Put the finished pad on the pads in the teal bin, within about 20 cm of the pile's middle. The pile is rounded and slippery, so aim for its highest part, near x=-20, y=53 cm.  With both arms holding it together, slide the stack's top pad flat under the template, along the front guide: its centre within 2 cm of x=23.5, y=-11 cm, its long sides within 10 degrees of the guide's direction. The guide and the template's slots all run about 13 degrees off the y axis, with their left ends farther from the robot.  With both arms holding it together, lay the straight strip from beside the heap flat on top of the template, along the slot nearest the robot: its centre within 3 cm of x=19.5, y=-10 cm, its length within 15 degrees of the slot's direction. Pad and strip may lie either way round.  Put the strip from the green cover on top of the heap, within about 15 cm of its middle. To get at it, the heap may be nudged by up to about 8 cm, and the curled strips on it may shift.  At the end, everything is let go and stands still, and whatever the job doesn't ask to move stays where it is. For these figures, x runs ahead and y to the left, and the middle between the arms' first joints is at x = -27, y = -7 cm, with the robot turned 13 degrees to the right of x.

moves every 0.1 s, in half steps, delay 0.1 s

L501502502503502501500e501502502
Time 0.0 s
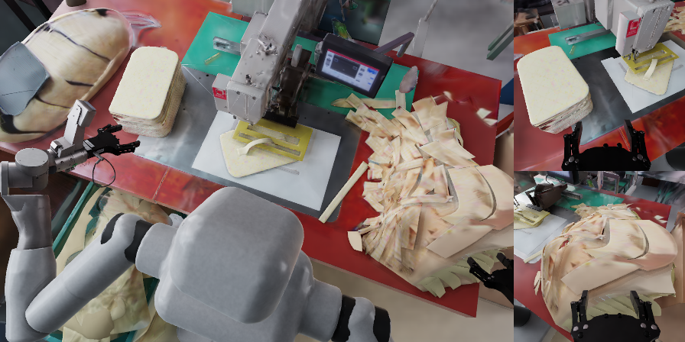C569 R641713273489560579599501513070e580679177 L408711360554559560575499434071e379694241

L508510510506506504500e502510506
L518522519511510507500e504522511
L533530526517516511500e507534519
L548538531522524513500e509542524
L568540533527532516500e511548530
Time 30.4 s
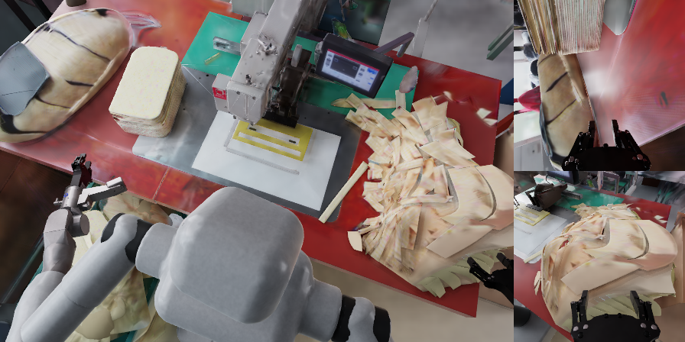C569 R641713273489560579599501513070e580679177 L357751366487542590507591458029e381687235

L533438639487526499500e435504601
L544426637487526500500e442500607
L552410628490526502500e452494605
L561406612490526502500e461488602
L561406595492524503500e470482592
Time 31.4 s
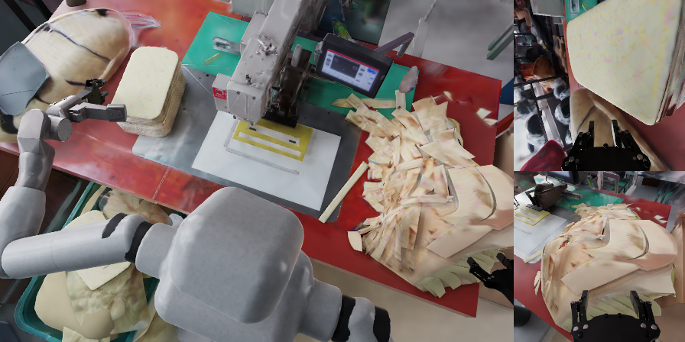C569 R641713273489560579599501513070e580679177 L378721408516557580489582444029e364683272

hold
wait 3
L501508504
L501516508
L501522508
L501522508
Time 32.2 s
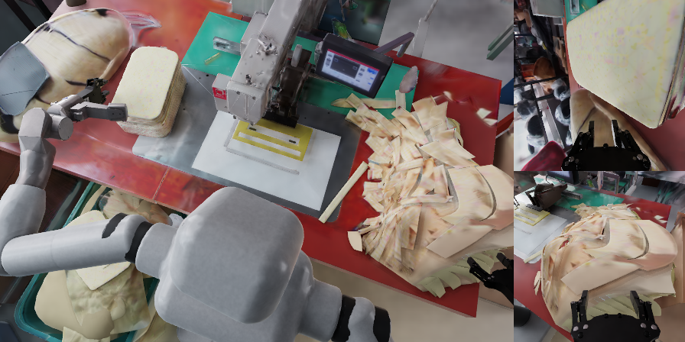C569 R641713273489560579599501513070e580679177 L379722409516557580489582444029e364683274

L500518504
L498516501
L508510497
L518504496
L522500496
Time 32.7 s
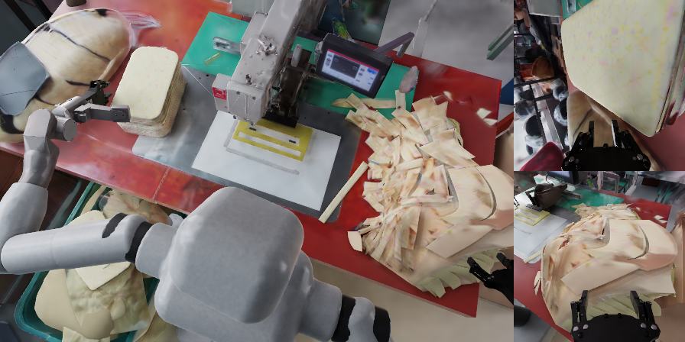C569 R641713273489560579599501513070e580679177 L380725410516557580489582444029e364683275

L521504494
L521504494
L521504492
L513504495
L511506496
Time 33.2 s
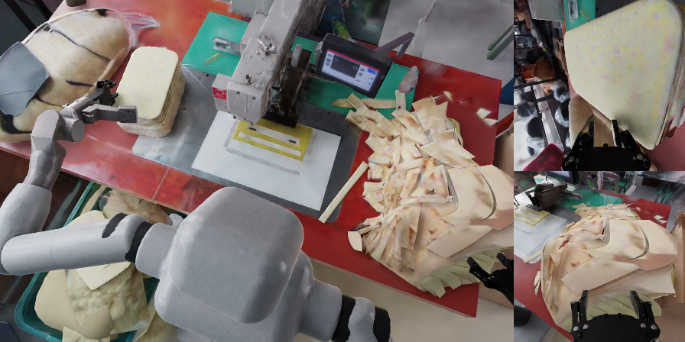C569 R641713273489560579599501513070e580679177 L385725409516557581489582444029e364683274

L513504495
L513502495
L511504496
L511506494
L512504493
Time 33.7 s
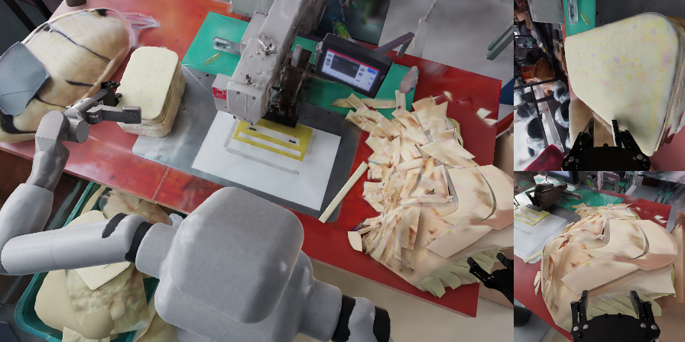C569 R641713273489560579599501513070e580679177 L388725409516557580489582444029e364683274

L509504495
L501496497
L494490500
L494478500
L496474500
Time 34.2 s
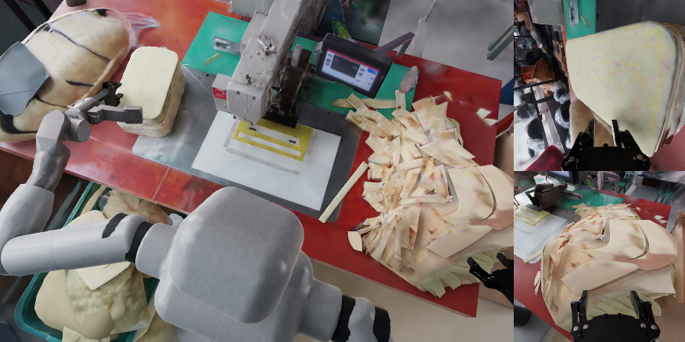C569 R641713273489560579599501513070e580679177 L389723408516558580489582443029e364683274

L500480500
L500492500
hold
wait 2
L490504502
L482508503
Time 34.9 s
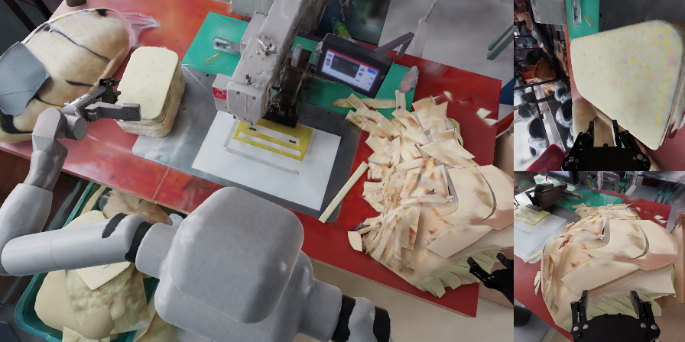C569 R641713273489560579599501513070e580679177 L388721408516558580488582444029e364683274

L476510505
L474512505
L474512505
L476512505
L476512505
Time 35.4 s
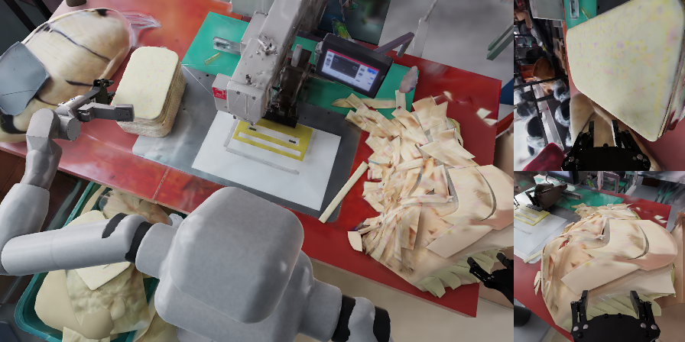C569 R641713273489560579599501513070e580679177 L382723409516557580489582444029e364683274

L477512506
L485512506
L494512502
L508508499
L518504497
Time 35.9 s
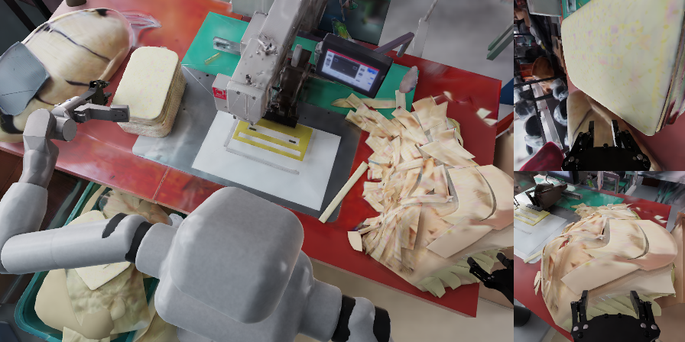C569 R641713273489560579599501513070e580679177 L379726410516558580489582444029e364683275

L522502496
L521502494
L519502495
L521504494
L519504495
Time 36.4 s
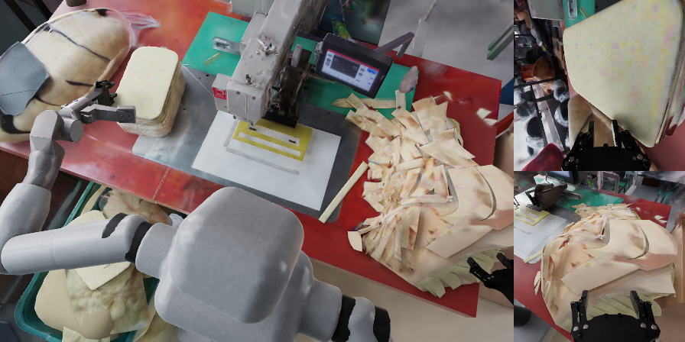C569 R641713273489560579599501513070e580679177 L384725409516557581489582444029e364683274

L519504493
L513504495
L511504496
L511504496
L513504495
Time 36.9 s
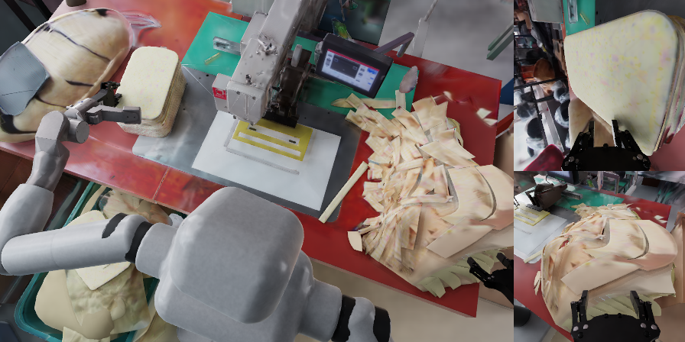C569 R641713273489560579599501513070e580679177 L388725409516557581489582444029e364683274

L507504495
L499498498
L494490500
L496480500
L498472501
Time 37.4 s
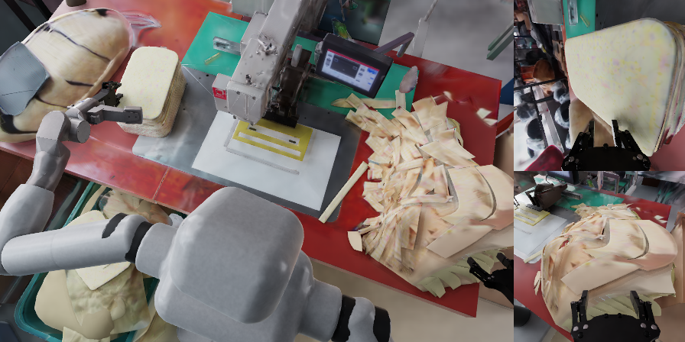C569 R641713273489560579599501513070e580679177 L388724408516558580489582444029e364683274

L500480500
L500490500
hold
hold
hold
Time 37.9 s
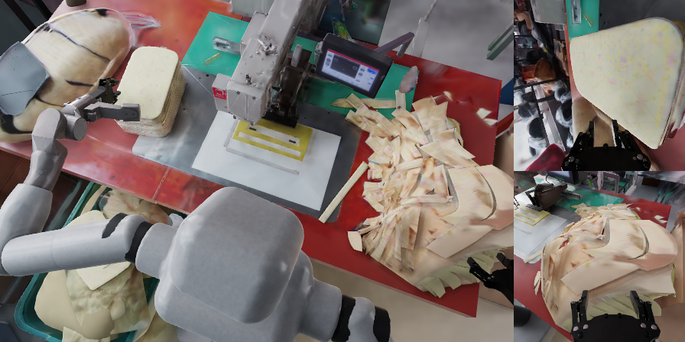C569 R641713273489560579599501513070e580679177 L388721408516557580489582444029e364683274

hold
L500506500
L500510500
L500512500
L498512501
L498510501
L500510500
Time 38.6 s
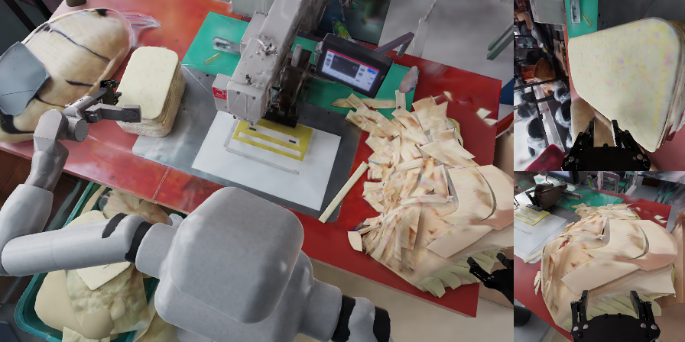C569 R641713273489560579599501513070e580679177 L388723408516557580489582444029e364683274

L500508500
L500508500
L498508501
L498510501
L500510500
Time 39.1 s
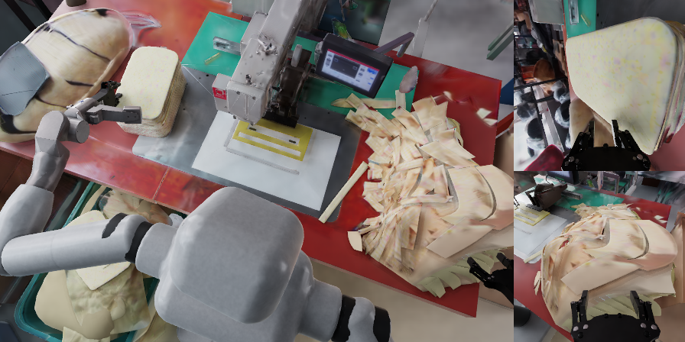C569 R641713273489560579599501513070e580679177 L388724408516557580489582444029e364683274

L500508500
L500508500
L500508500
L500510500
L498510501
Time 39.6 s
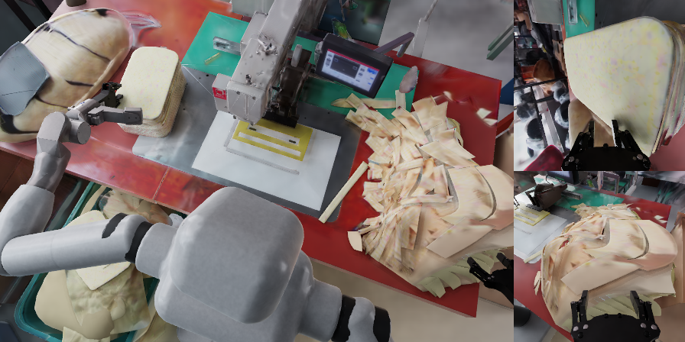C569 R641713273489560579599501513070e580679177 L388726408516557581489582444028e364683274

L498508501
L498506501
L500506500
L499506498
L499504498
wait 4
L500504500
L500506500
L500504500
hold
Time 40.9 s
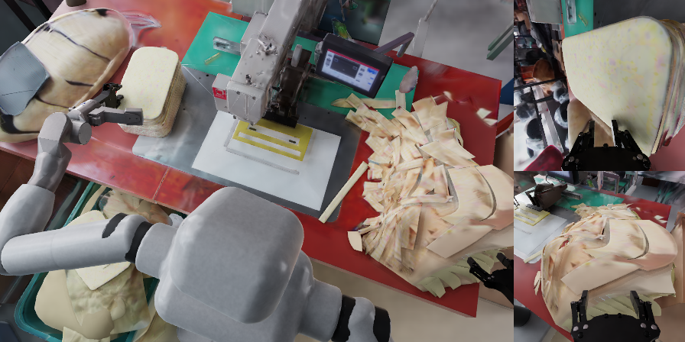C569 R641713273489560579599501513070e580679177 L388727408516557580489582444027e364683274

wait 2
L500490500
L500478500
L500478500
L491482505
L481488507
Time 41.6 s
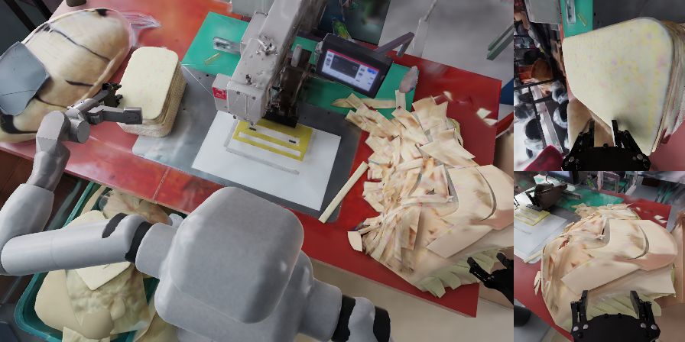C569 R641713273489560579599501513070e580679177 L388725408516558580488581443027e364683274

L475490507
L477488508
L484488508
L486488507
L486488509
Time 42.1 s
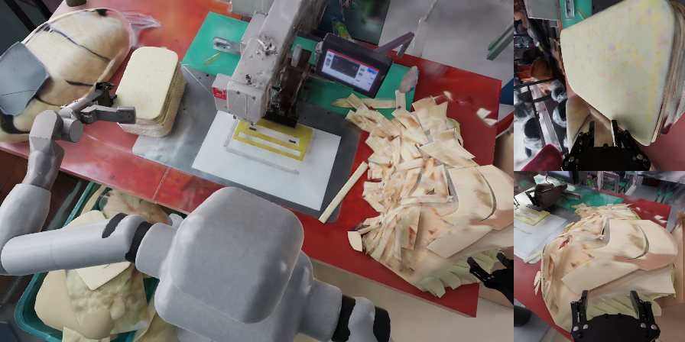C569 R641713273489560579599501513070e580679177 L383726408516559579488581442027e364683274

L485488510
L490486508
L492486507
L492486507
L490486508
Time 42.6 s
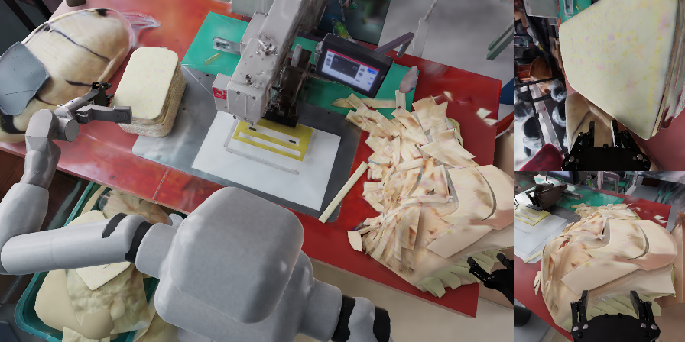C569 R641713273489560579599501513070e580679177 L380726409516559579488581442027e364683274

L490484508
L493484509
L496488508
L500492506
L502494506
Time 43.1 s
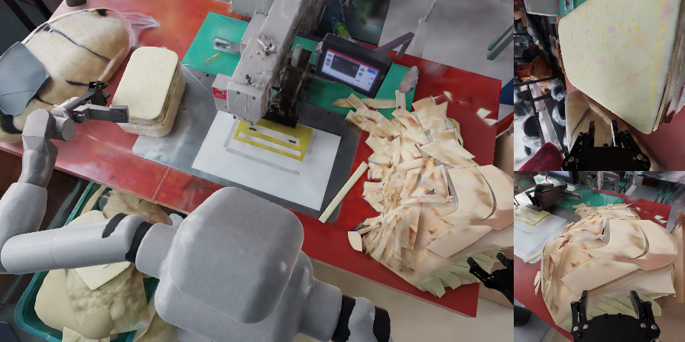C569 R641713273489560579599501513070e580679177 L378726409516559580489581443027e364683275

L502494506
L502494506
L500494506
L502492506
L506490504
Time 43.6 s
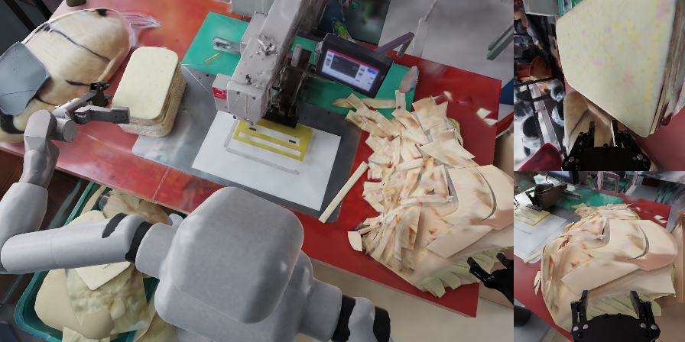C569 R641713273489560579599501513070e580679177 L378728409516559579489581442027e364683275

L510488503
L510488503
L508488504
L503490503
L501490504
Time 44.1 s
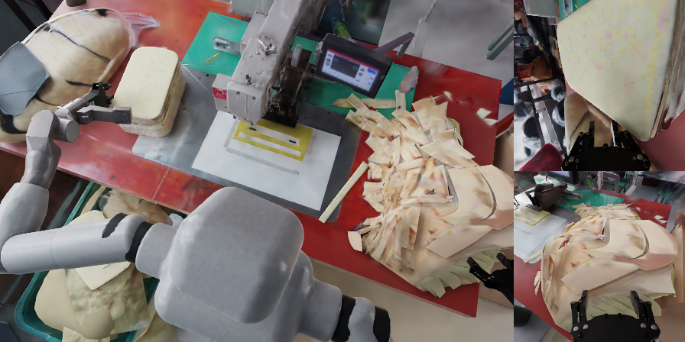C569 R641713273489560579599501513070e580679177 L380727409516558580488581443027e364683275

L501490504
L501490504
L501490504
L500490504
L499492503
L501496502
hold
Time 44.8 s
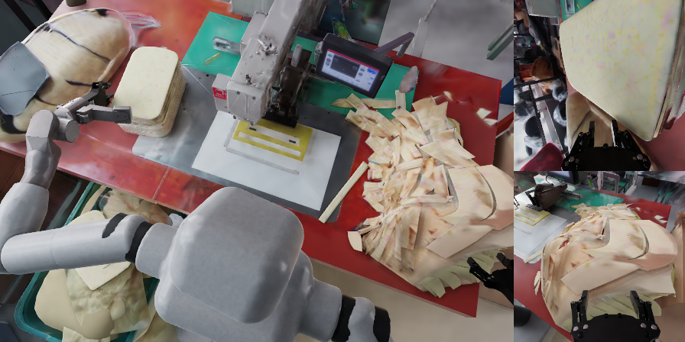C569 R641713273489560579599501513070e580679177 L380726410516558580489582444027e364683275

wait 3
L506500498
L512500498
L516500496
L516502496
L515504494
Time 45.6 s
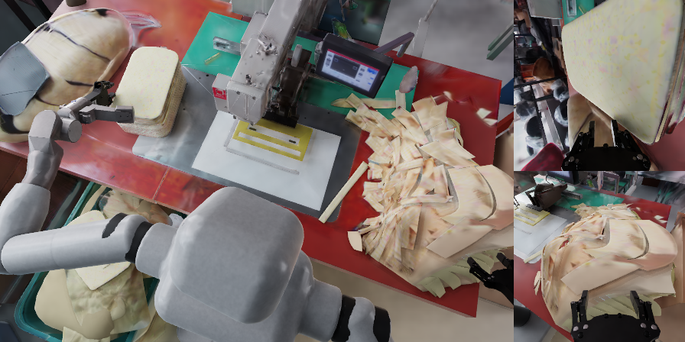C569 R641713273489560579599501513070e580679177 L383726410516557581489582444027e364683274

L515504494
L515504494
L515504494
L513504495
L515504494
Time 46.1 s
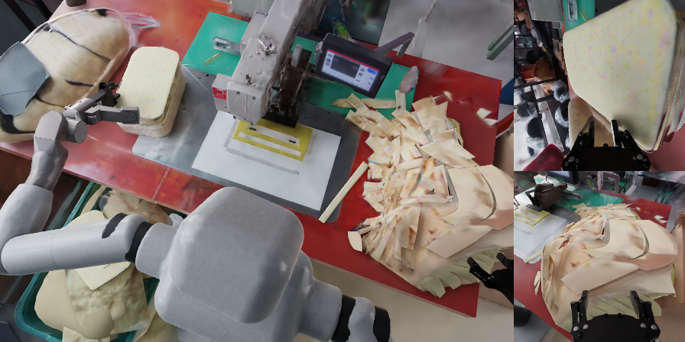C569 R641713273489560579599501513070e580679177 L387725409516557581489582444027e364683274

L515504494
L513504495
L507504495
L501496497
L495488498
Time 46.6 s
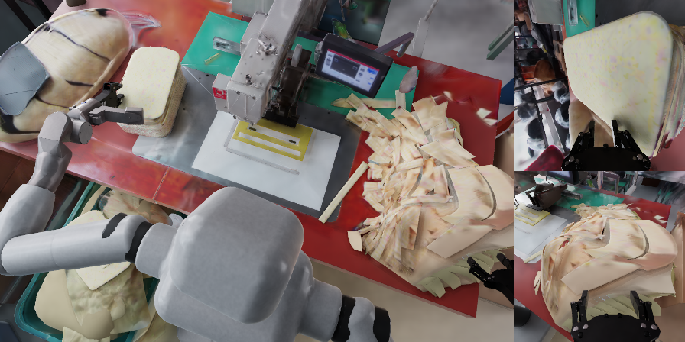C569 R641713273489560579599501513070e580679177 L389725408516557580489582444027e364683274

L496478500
L498472501
L500478500
L500488500
hold
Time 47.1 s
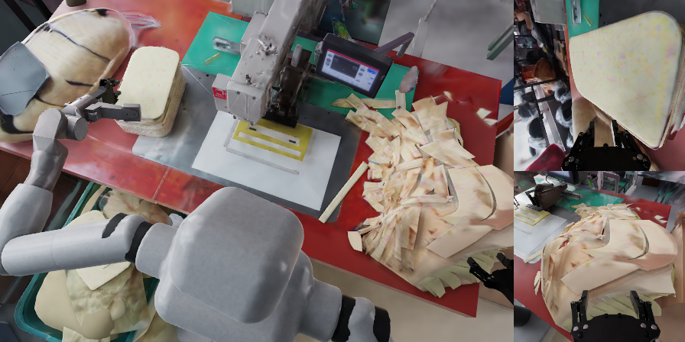C569 R641713273489560579599501513070e580679177 L389721408516557580489582444027e364683274

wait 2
L492504501500498500500
L482508503
L475512503
L474512503
L476512505500498500500
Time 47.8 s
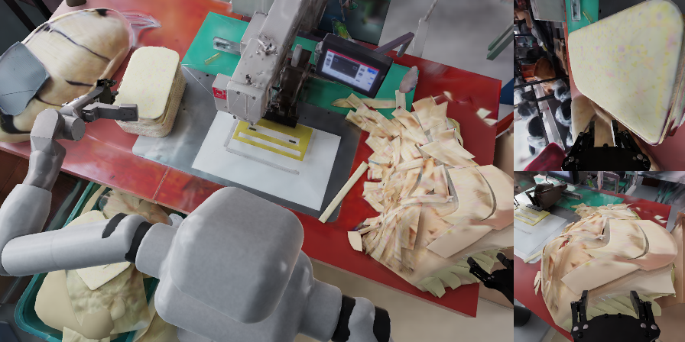C569 R641713273489560579599501513070e580679177 L385722409515557581489582444027e364683274

L476510505
L478510504
L476510505500498500500
L486510503
L496510501
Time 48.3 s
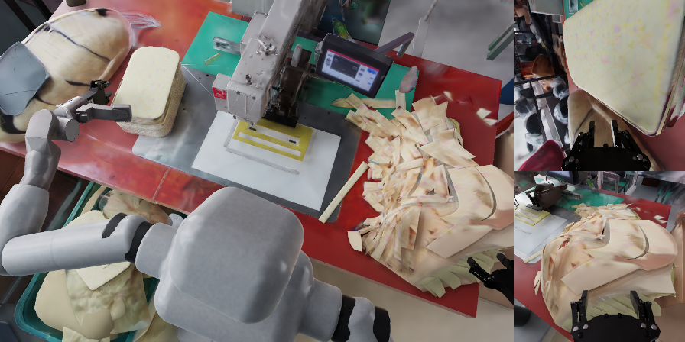C569 R641713273489560579599501513070e580679177 L380724410514557581490582444027e364683274

L501510502
L501512502
L506508500
L514504497
L518500497
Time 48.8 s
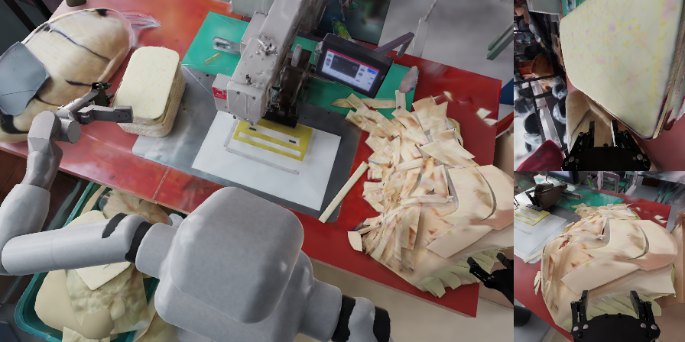C569 R641713273489560579599501513070e580679177 L381726410514557581490582444027e364683274

L518502497
L518502496
L519502495
L518504496
L518504496
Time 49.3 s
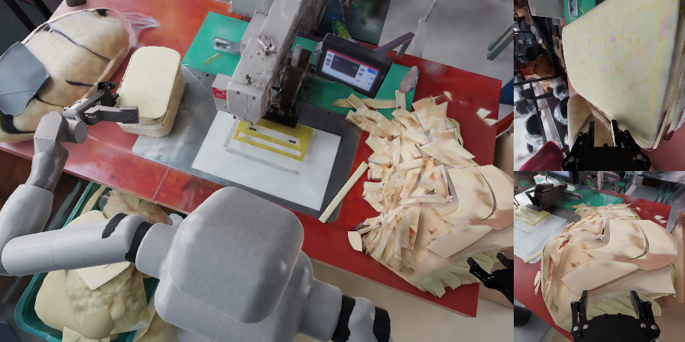C569 R641713273489560579599501513070e580679177 L386726409514557581490582444027e364684274

L511504496
L511504496
L511506496
L511506496
L503496497
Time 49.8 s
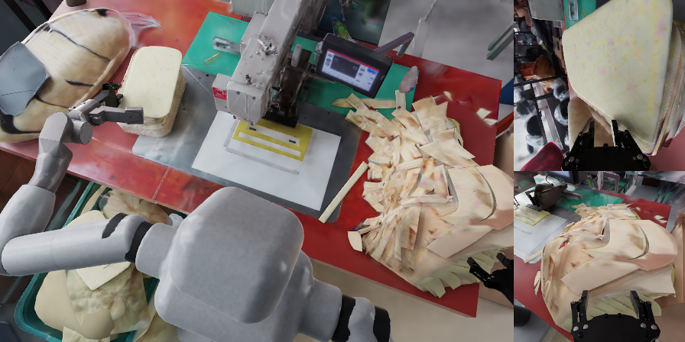C569 R641713273489560579599501513070e580679177 L389726408514557581490582444027e364684274

L496488500
L494478500
L496472501
L500476500
L500488500
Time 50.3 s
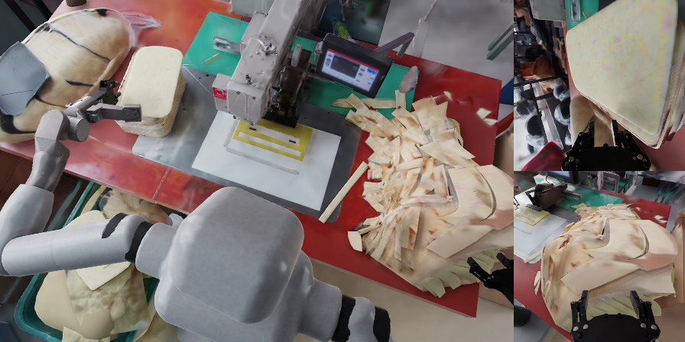C569 R641713273489560579599501513070e580679177 L388721408514557581490582444027e364684273

hold
hold
hold
L502500499501498497500e501504497
L512504498508498493500e507518489
L531506497516498486500e513538478
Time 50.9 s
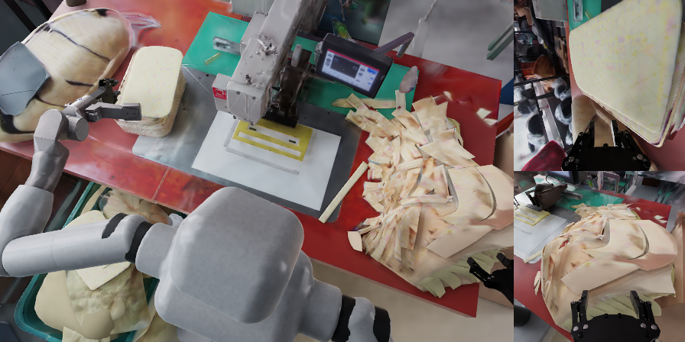C569 R641713273489560579599501513070e580679177 L389720408515555583492584446027e366687272

L553508493523496476500e523558470
L579498494531496467500e534576466
L606486493535498462500e548592469
L631460492540498453500e562602477
L651430489546500447500e574604487
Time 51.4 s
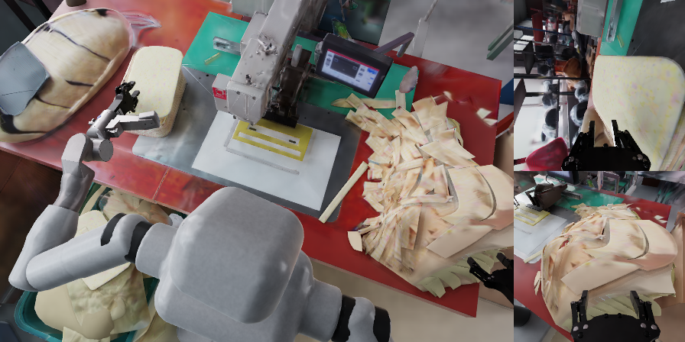C569 R641713273489560579599501513070e580679177 L409717407523523595520594473027e375704266

L660398483549500443500e585602500
L652372473548502440500e592596513
L638352464548504440500e595584520
L609350455546502445500e591570526
L581364453538502452500e579554528
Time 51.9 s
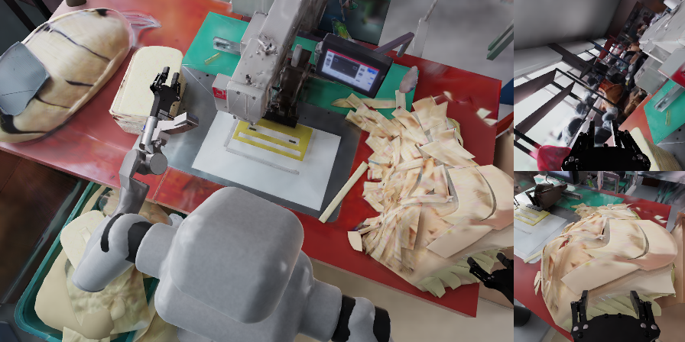C569 R641713273489560579599501513070e580679177 L443685399521469593564576511027e395725267

L553394459527502462500e562536524
L530432472517500477500e538520516
L512472487507500489500e516508509
L503494497
hold
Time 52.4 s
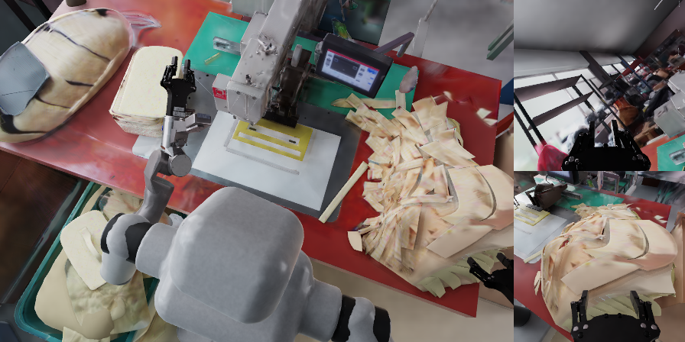C569 R641713273489560579599501513070e580679177 L451670393514454588577561520027e405732270

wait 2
L501508504497498503500e500500500
L502534512492492512500e501500497
L503566520482486521500e504500492
L500600528473480529500e506502487
L493622526468476535500e509502484
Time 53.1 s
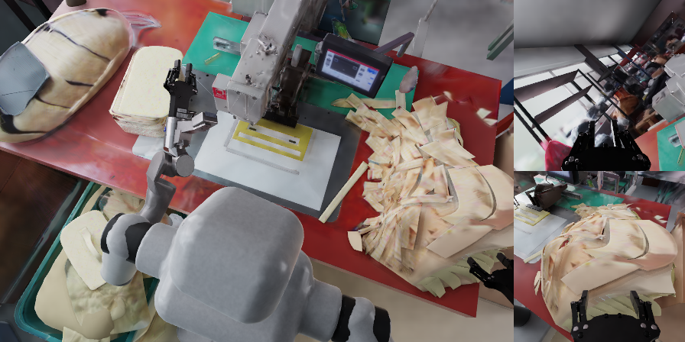C569 R641713273489560579599501513070e580679177 L450682397510466593565573520027e406732269

L482638520466470540500e509500479
L469642507465466543500e509500479
L459636494467464542500e511500477
L452624479468464540500e511500477
L450608469473464536500e511500479
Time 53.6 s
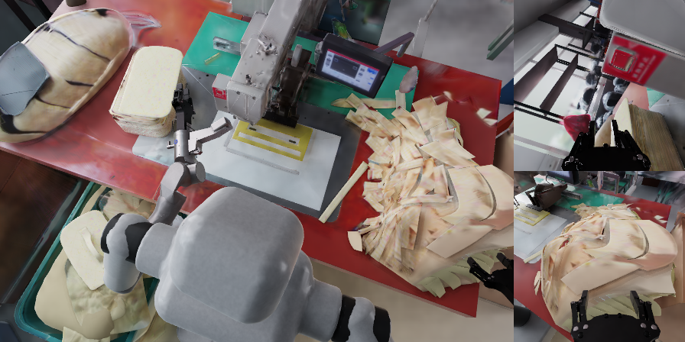C569 R641713273489560579599501513070e580679177 L440715398486494599526596510027e409732265

L451584460478466534500e510500481
L457566458483470528500e508498482
L466546461489476521500e507498485
L477532468493482515500e504498488
L488520479495490508500e504498492
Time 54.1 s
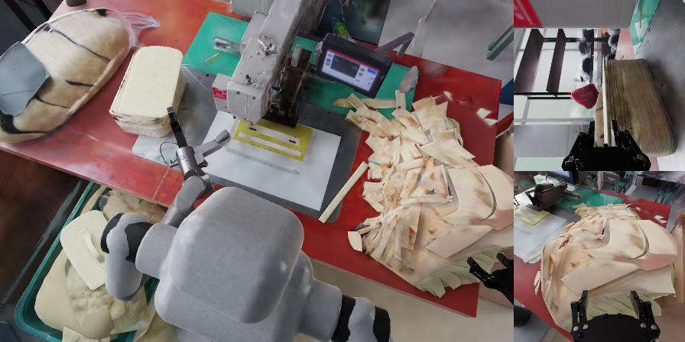C569 R641713273489560579599501513070e580679177 L430728388461499592502600501027e411732261

L495510491e500498496
L499504498
hold
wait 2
L495502508
L491502516
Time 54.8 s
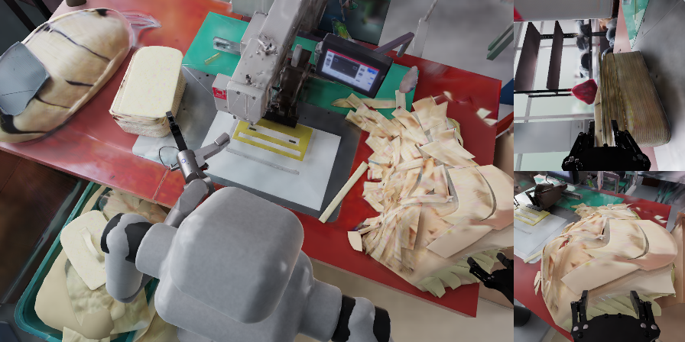C569 R641713273489560579599501513070e580679177 L429730387460500592500600500027e411732260

L490500514e531506486
L492500514e541508483
L487508511
L488504513
L492500514500500500486
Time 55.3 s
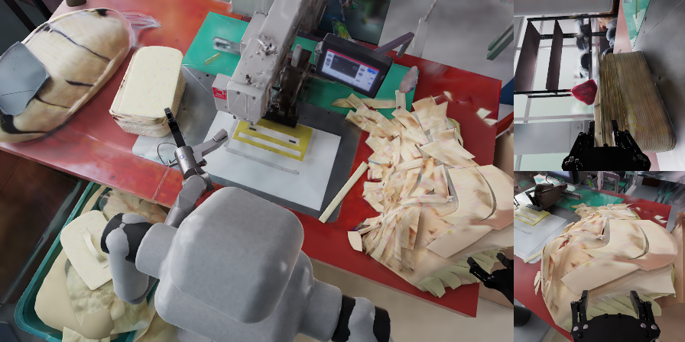C569 R641713273489560579599501513070e580679177 L427730391460500592501600500027e416733259

L494500513501500502486e515504501
L495500510501500502491e516504498
L495502504500500500484
L498498501500500500485
L498500501500500500494
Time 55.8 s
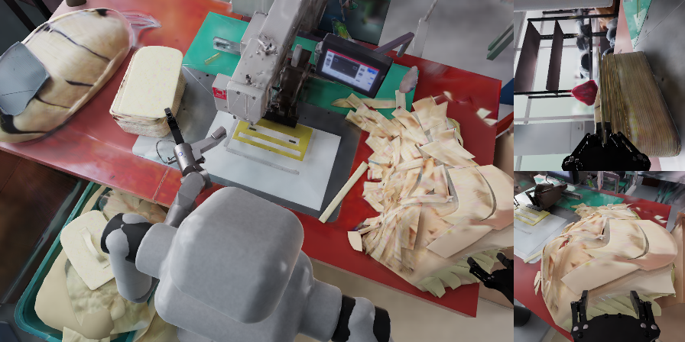C569 R641713273489560579599501513070e580679177 L426730393460500592500600500003e418734260

hold
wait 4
L500490500
L500478500
L500470500
L502468499
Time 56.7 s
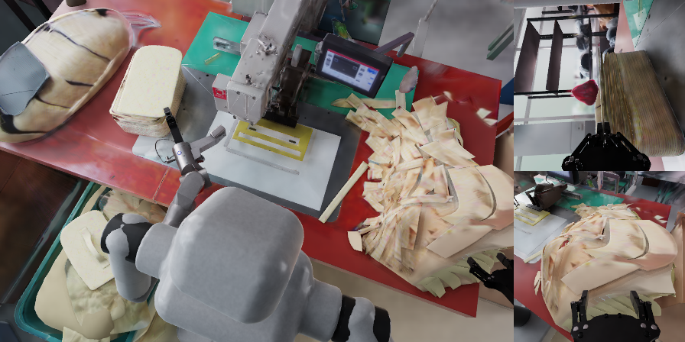C569 R641713273489560579599501513070e580679177 L426727393460500592500600499003e417734260

L502478499
L502490499e510502498
Le509502497
hold
hold
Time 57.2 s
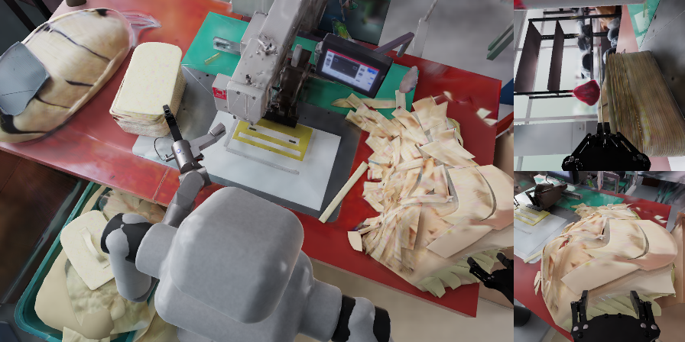C569 R641713273489560579599501513070e580679177 L426725393461500592500600500003e417734260

hold
Le497500499
L499496496504506505498e484494491
L500492494506514511498e465484481
L500490487507520512498e449476472
L503484480511526513498e437466468
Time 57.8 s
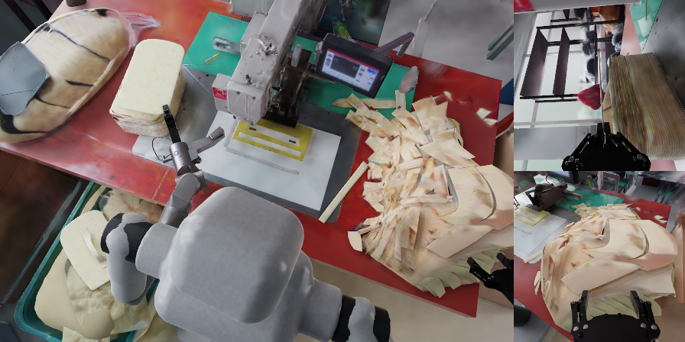C569 R641713273489560579599501513070e580679177 L427723392469494595495600505003e411730257

L509480471516530513498e427456465
L515476465517534511498e422446467
L520470456517536506498e419436470
L521462447518538502498e421430476
L522458443518538496498e425426481
